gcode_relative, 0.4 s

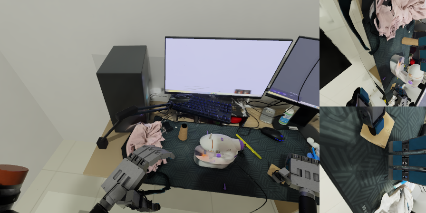R 459 -584 18, 12 -24 -96, -44 86 -27, 30, tips -102 -67 135, -97 -109 134, -71 -124 130, -46 -140 127. L 344 23 155, 0 -42 -91, 99 -10 5, 145, tips -105 36 147, -158 206 126, -127 222 126, -95 235 127. Base. Camera 128 1 744, 75 1 -66, 0 -100 -1

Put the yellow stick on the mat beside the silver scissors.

T1 G91 G1 X-1.0 Y0.2 Z10.1 A0.0 B0.0 C0.0 S34.0
T1 M100 (thumb) 2.2 1.6 1.1
T2 G91 G1 X0.0 Y0.0 Z0.0 A0.0 B0.0 C0.0 S144.5
